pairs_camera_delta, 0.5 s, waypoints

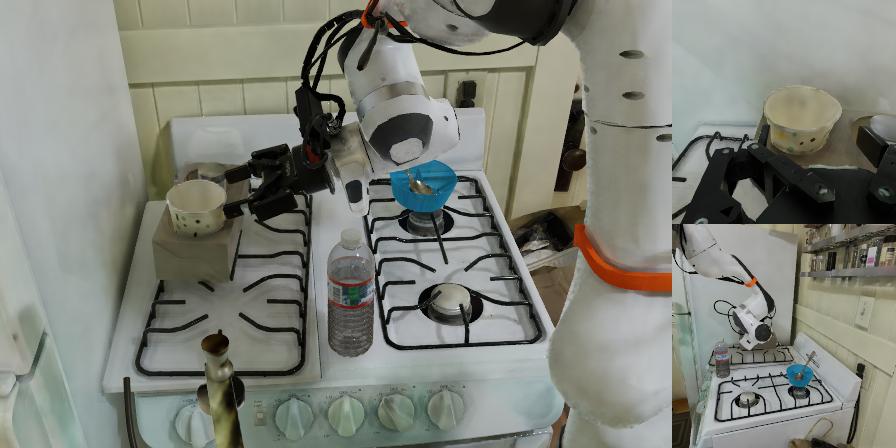R -163 -42 1059, -95 29 9, -10 -58 81, 87. Camera 759, 0 -82 -57

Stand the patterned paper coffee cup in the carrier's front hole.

position x=+35 y=-22 z=-23 rotation rx=-1.0 ry=+0.0 rz=-1.3
